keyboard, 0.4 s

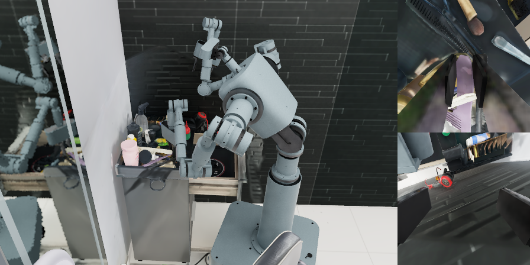R 15 879 1902, -29 95 12, -89 -32 32, 88. L -136 1181 1521, 0 100 1, 64 1 -77, 20. Camera 1233, 0 56 83, 100 0 0

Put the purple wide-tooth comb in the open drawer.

R> x1 L> d12 r5 s8 k2 j2 x7
